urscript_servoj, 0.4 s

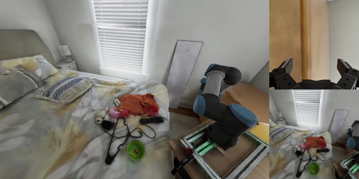R joints -241 -15 68 -203 -140 -59, 358 -755 97, -40 -86 -32, -24 -24 94, 85. Camera -61 661 696, 75 -35 -57, -41 -91 3
servoj([-4.2018, -0.2657, 1.1860, -3.5343, -2.4495, -1.0290])
rq_move(0)

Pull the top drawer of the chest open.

servoj([-4.2847, -0.0247, 1.0692, -3.7931, -2.5721, -1.2162])
